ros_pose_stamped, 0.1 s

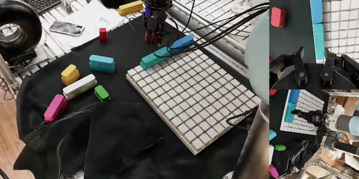R 584 -100 127, 0 0 -100, -98 19 0, 56. Camera 133 387 716, 45 -40 -80, -65 -76 2
pose: {position: {x: 0.5843, y: -0.1004, z: 0.1269}, orientation: {x: 0.638, y: -0.770, z: -0.001, w: 0.001}}
gripper: {position: 0.0565}

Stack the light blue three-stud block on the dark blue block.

pose: {position: {x: 0.6266, y: -0.0530, z: 0.1129}, orientation: {x: 0.542, y: -0.840, z: -0.001, w: 0.001}}
gripper: {position: 0.0564}
